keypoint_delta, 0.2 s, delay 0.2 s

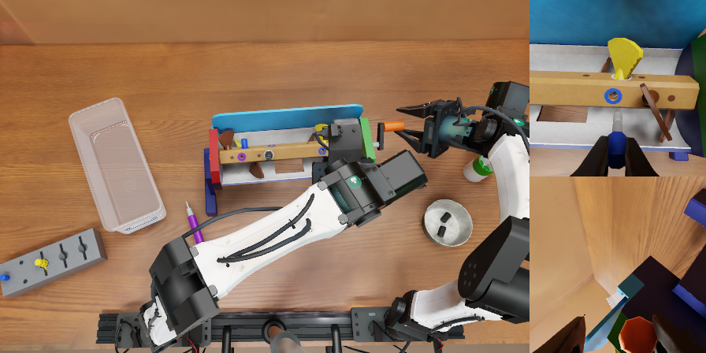R 291 712 376, -67 54 51, 7 73 -68, 45. L 133 677 268, -4 76 65, 100 -2 9, 11. Camera 917, 1 94 33, 100 -1 0

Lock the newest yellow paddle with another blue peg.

R499507495500500502499504493 L497513513487501499508501501
